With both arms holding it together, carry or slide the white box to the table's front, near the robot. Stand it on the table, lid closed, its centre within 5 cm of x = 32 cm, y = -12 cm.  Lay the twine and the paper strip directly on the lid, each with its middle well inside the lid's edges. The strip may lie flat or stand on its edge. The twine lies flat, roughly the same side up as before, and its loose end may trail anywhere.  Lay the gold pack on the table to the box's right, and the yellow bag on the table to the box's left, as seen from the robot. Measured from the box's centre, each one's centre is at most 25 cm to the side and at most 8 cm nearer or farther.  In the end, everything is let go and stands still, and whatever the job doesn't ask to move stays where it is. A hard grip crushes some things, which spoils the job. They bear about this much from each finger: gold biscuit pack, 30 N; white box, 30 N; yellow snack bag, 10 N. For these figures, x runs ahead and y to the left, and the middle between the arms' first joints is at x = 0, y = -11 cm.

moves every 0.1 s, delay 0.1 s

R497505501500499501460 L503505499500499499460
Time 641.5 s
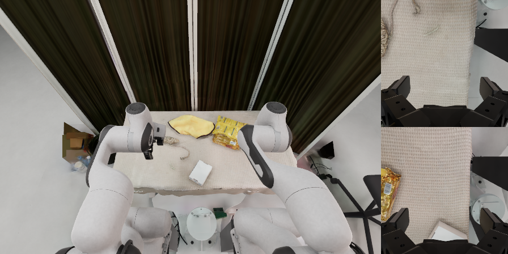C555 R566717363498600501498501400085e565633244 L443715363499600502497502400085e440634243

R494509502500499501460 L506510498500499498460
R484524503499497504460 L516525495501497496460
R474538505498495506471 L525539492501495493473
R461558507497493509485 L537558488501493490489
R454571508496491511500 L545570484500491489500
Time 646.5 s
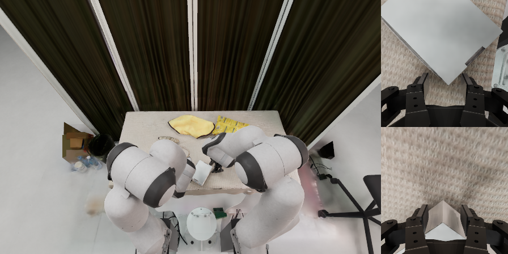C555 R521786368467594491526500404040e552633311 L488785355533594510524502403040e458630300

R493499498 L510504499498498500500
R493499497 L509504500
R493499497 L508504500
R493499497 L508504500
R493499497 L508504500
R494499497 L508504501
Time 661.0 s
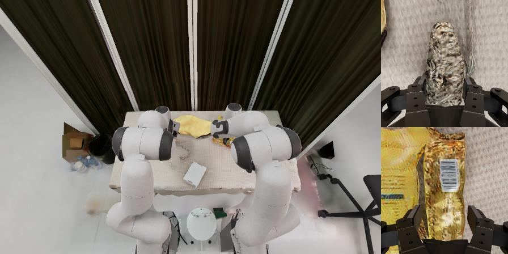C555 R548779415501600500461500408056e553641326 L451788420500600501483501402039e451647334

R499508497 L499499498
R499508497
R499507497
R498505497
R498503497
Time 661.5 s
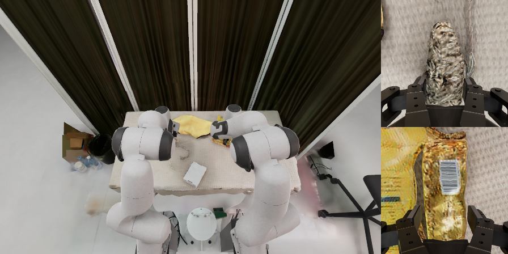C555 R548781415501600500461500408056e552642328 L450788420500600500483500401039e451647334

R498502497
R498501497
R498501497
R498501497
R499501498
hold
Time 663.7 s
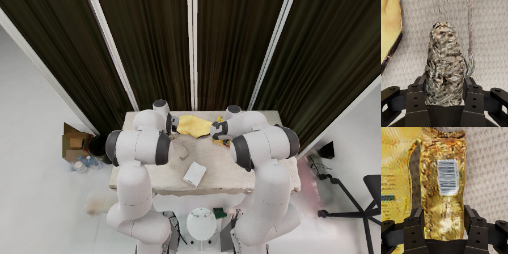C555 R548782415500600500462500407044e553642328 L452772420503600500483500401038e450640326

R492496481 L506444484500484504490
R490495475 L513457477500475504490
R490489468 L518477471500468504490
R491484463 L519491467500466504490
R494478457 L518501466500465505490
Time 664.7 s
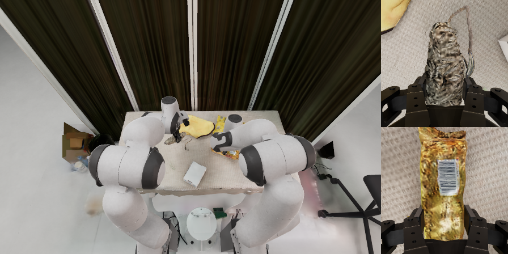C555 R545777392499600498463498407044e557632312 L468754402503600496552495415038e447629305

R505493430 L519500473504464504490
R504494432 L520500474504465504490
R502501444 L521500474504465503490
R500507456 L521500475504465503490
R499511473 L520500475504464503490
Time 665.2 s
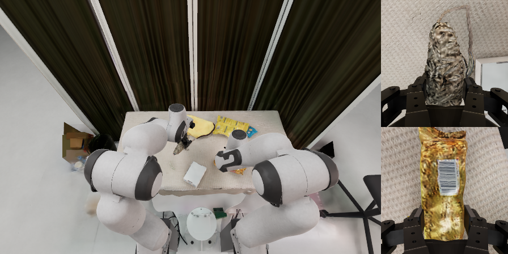C555 R547777368499600498462498407044e562627298 L478755391502600496585496448038e446628299

R498513487 L520500475504464503490
R497510496 L520500476504464504490
R497508501 L521500476505465504490
R497507502 L521500476505465503490
R497506502 L522500476505465503490
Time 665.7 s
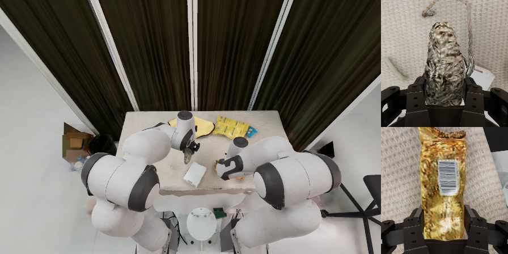C555 R548780363499600500463499407044e563627296 L488756379502600495600498492038e446626293

R497505502 L521502476505464503490
R497504502 L522503476505464503490
R497504502 L521515478505466502490
R497504502 L520526479505468502490
R499503502 L513539487504477501490
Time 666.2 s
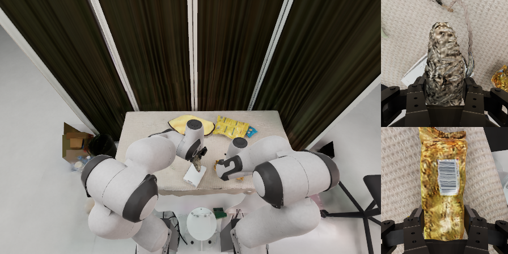C555 R547781363499600500462500407044e562627297 L497758369501600496593501537038e446626290

R500502503 L507549495503486501490
R501500504 L504549503503493501490
R501499504 L504547507502496501490
R501499503 L505538509502497501490
L506530509502498501490
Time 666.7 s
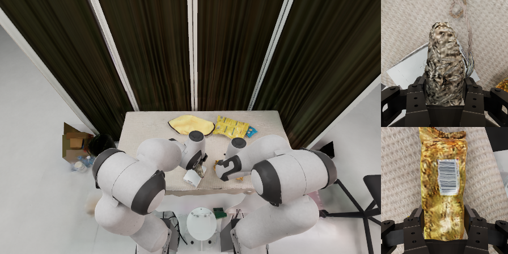C555 R547781363500600500462500408044e562627299 L498771364501600498586500550038e451627295

L507521509
L507514510
L508510510
L508508510
L508507510
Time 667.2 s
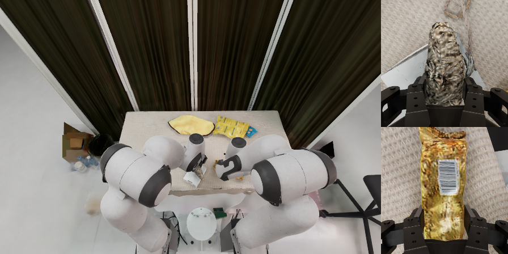C555 R547781364500600500462500407044e562627299 L498776364500600498586501551038e454629300

L508507510
L508507510
L507507508
L505507507
L503505505
L500502503
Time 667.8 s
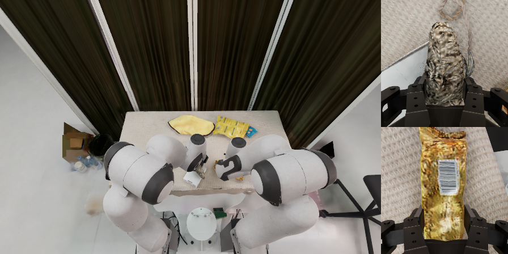C555 R547781363500600500462500407044e562627299 L500777366500600500586500552038e456630302

L498499502
L498498501
L497497500
L497498500
L498498499
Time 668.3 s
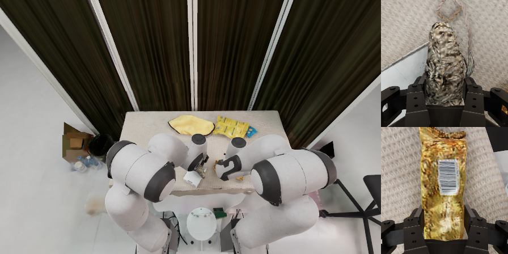C555 R547781363500600500462500407044e562627299 L500778366500600500586500552038e457630303

L498498499
L499498498
L499498498
L499498498
R500496500500500500536 L499495498500500500522
R500493500500500500536 L499492498500500500522
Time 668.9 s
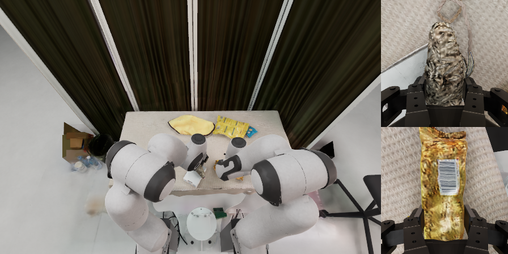C555 R547781363500600500462500407045e562627298 L500778367500600500586500552038e456630303

R500483500500501500534 L499484498500500500522
R500474500501501501523 L499476498500500500515
R500459501501500501511 L498465497
R501448502 L498455496
R506451524500489502500 L483451499
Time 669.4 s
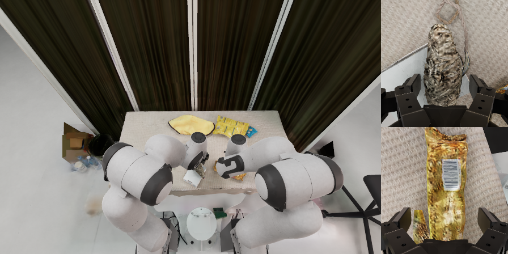C555 R547776364501600498462499407080e564626294 L500773367500600500586500552060e454629300

R511460546500479503500 L470449502
R517477568498469504500 L445465507499502500500
R520495581496465504500 L426482509499503500500
R519509588494463505500 L414498509499503500500
R516519592493462504500 L411507506498503500500
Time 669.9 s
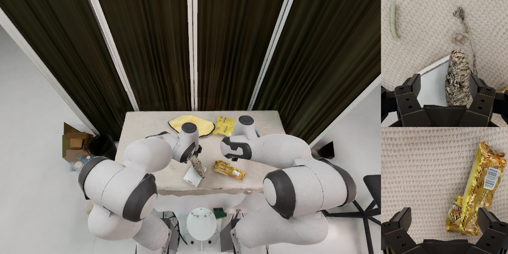C555 R553760383498600499492499400080e567627292 L486760372499600501586500552060e444626289

R514523594493462504500 L422520504499504499500
R514522595494462505500 L434529504500504499500
R514519596495462507500 L457538501500503499500
R513515596496462508500 L474547499
R512513597496462510500 L489544499
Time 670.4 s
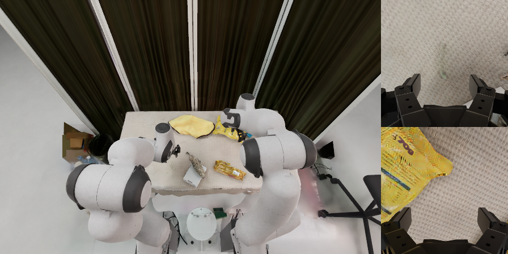C555 R562764415498599490541492409080e559637321 L458767375500600501587500550060e440626290

R511511597497462511500 L497538500
R509512597497463512500 L501526501
R507513594498465512500 L502515502
R501512572499474510500 L504507503
R499517563500478510500 L504503504
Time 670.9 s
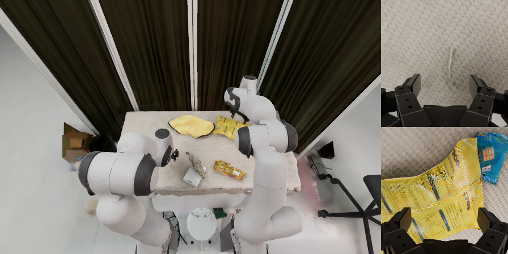C555 R569765446496598483577492437080e562658345 L455777374498600500587502549060e443628300

R498520556500479509500 L504503504
R495520544501483508500 L504503503
R494521535502488506500 L504504502
R493516523502492505500 L503504502
R491509514501495504500 L502504501
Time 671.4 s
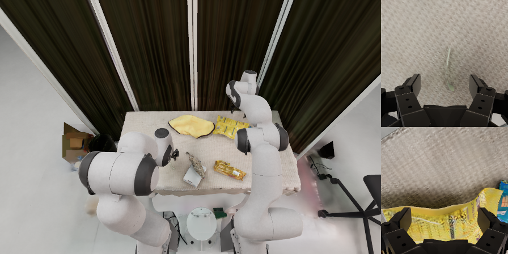C555 R572772461494598480588496453080e566680357 L456776374500600500588500548060e444628300

R489501510501496504500 L500503501
R489497508502496504500 L499502501
R490496507502496504500
R490498506502497504500
R492499504501498503500
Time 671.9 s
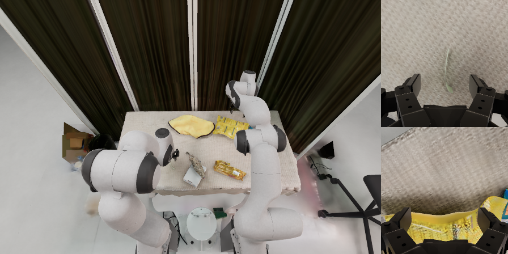C555 R571773463493598480589497455080e567685358 L456778375499600499587501549060e444628302

R494501503501499503500
R495502502
R497502501
R499502501
hold
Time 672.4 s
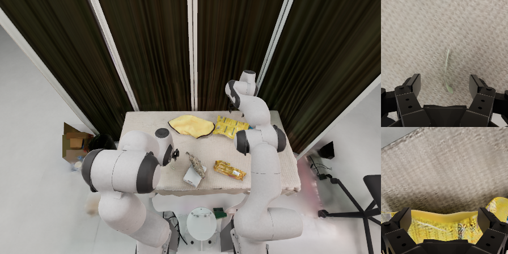C555 R569773463491598481590500457080e567685358 L456778375499600499587501549060e444628302

hold
hold
hold
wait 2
L501505500500501499476
L501511500500502499476
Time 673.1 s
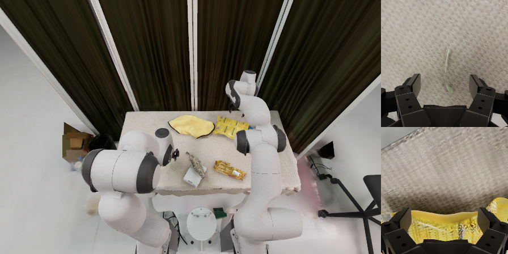C555 R569773463490598481590500456080e567686359 L456778375500600500587501549059e445628302

L500521500500502500478
L500532499500502501493
L500533498
L500530497
L501521498
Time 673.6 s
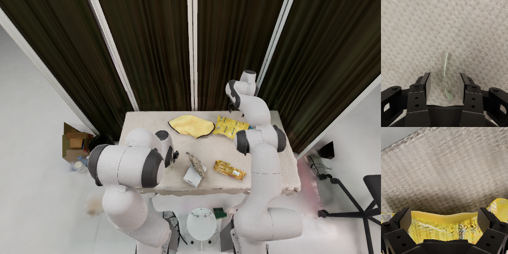C555 R570773464490598481590500456080e567686359 L456783375501600501588499547036e447630307

L501513500
L502506502
L502504503
L502503503
L501504502
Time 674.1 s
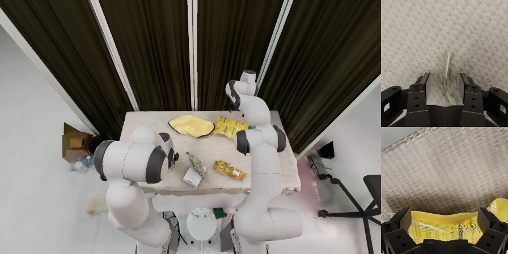C555 R570773464490598481590500456080e567686359 L456786375500600500588500547036e449632310

L501504502
L500504501
L499503501
L498502501
L498501501
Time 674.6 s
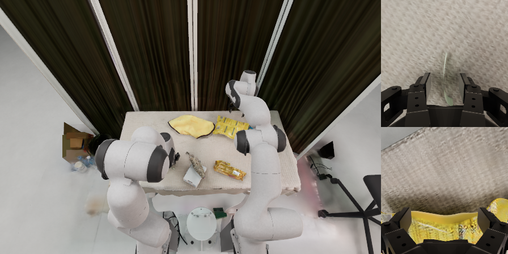C555 R570773464490598481590500456080e567686359 L457787375500600500589500546036e449632311

L498500501
hold
hold
hold
hold
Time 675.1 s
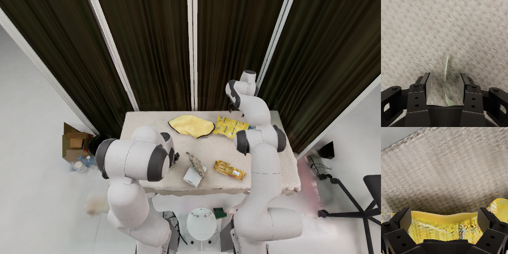C555 R570773464490598481590500456080e567686359 L456788375500600500588500547036e449632312

hold
L500499499500500500464
L500499499500500500464
L500499499500500500466
L500498499500500500482
hold
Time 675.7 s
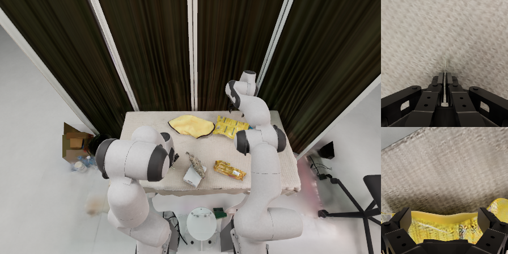C555 R569773464490598481590500457080e567686359 L456788375500600500589500547003e449632312

hold
L500494499
L500491499
L500478499
L500466499
L502449497
L504436494
L518433484
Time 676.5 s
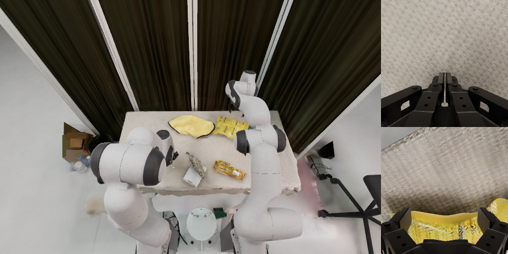C555 R570773464491598481590500456080e567686359 L456781376500600500589500546002e447630306

L529436474500498500498
L544452461500497500498
L554469450500496501498
L559483443500496502498
L559491441500496502498
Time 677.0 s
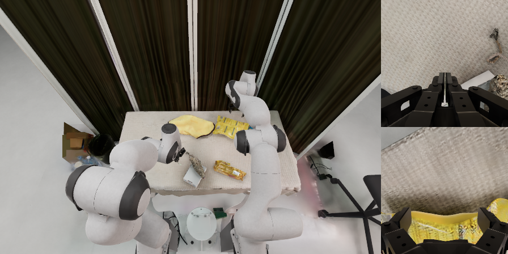C555 R570773464491598481590500457080e567686359 L471763370502600500587499548002e440625286

L553502446500496502498
L547510451499496501498
L530524465499496500498
L515535479500496500498
L504538489500497500498
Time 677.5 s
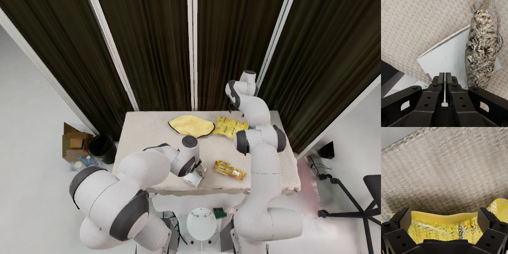C555 R570773464491598481590500457080e567686359 L491764354500600500587500550002e442625281

L499537494499497500498
L499530495498497501498
L500523497499497501498
L500516498
L501511499
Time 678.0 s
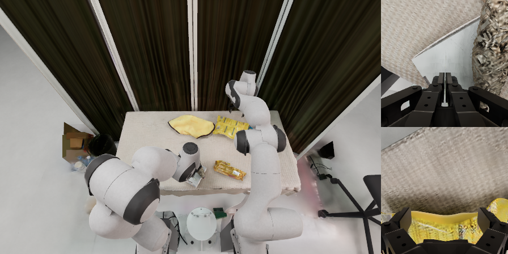C555 R570773464491598481590500456080e567685358 L491775352500600500586500551002e448626290

L500507499
L500505499
L500504499
L500504499
L500504499
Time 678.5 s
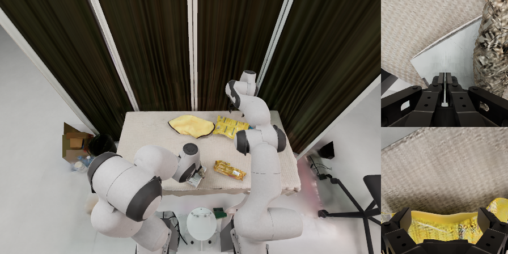C555 R570773464491598481590500456080e567685358 L491776352500600500586500551002e449626291

L500503499
L500503499
L500502499
hold
hold
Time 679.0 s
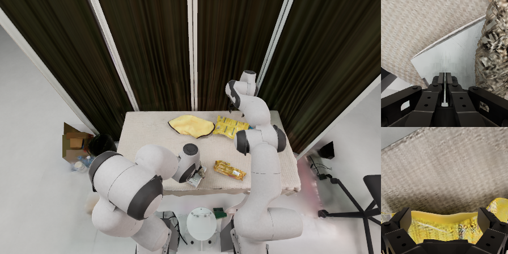C555 R570773464491598481590500456080e567685358 L491777352500600500585500553002e449626292

hold
hold
L501496500500501500522
L501493500500500500522
L501484500500500500521
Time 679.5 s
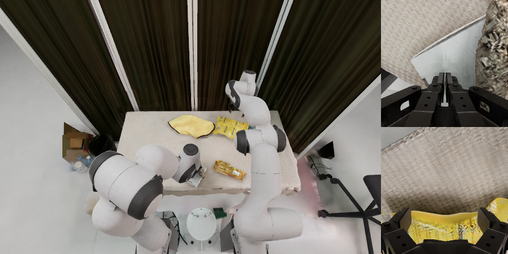C555 R570773464491598481590500456080e567685358 L491777352500600500585500553010e449626292

L501475500500500500508
L502460501500501500500
L502447501
L517448517503509498500
L531454533507517496500
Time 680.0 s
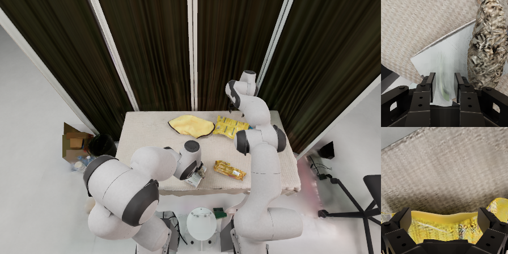C555 R569773464491598481590500456080e567685358 L492770354499600500585500552024e447626289

L545470547509525496500
L553486556510528498500
L559499564510530499500
L563509568510531500500
L564515571511531501500
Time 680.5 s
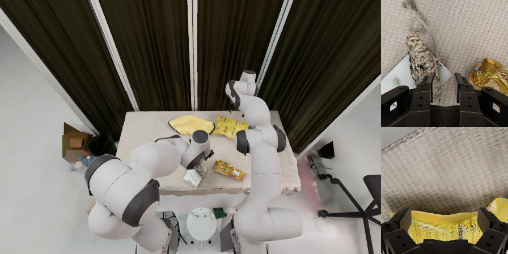C555 R569773464491598481590500456080e567685358 L509758372506599515597490524024e449627291

L565515573511530502500
L565512574512530503500
L564508576513530503500
L562507575514529504500
L559508575515528504500
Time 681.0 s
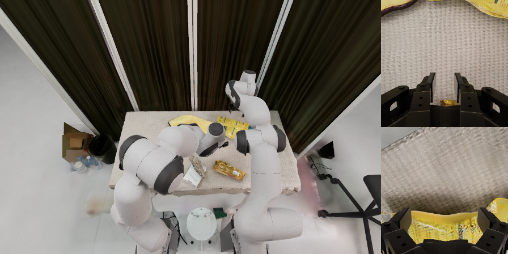C555 R569773464491598481590500456080e567685358 L532763396513596527598491485024e464636312

L547516564513522504500
L537523553511518504500
L521523537507512503500
L511519525505507503500
L503507518504504502500
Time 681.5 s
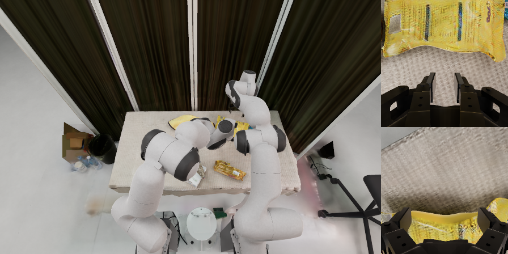C555 R569773464491598481590500456080e567685358 L548772413517592534592497462024e475648325

L500497515504503502500
L499489513503502501500
L498487512503502501500
L498487511503501501500
L497488511502501501500
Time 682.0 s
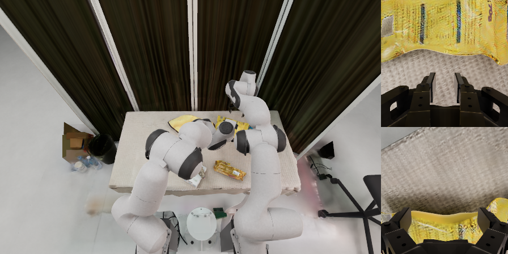C555 R569773464491598481590500456080e567685358 L549775415517592535592498460024e477651327

L497490509e496497500
L497492505
L497495501
L496498499
L495498498
